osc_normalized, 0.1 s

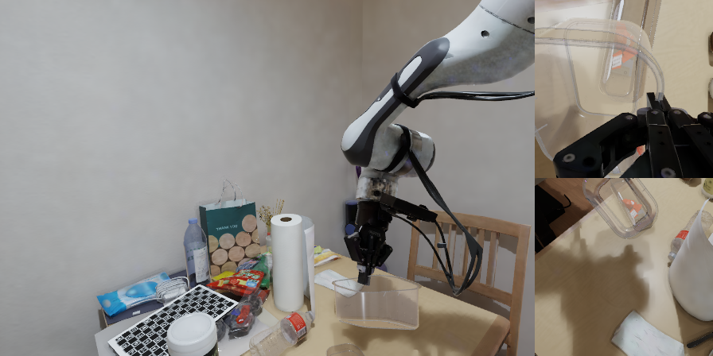R 496 -27 224, -13 42 -90, 21 90 39, 3. Camera 167 464 543, 80 -59 -15, -60 -80 -5

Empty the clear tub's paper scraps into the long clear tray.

[-0.001, -0.021, -0.035, -0.069, -0.063, 0.061, 1.00]
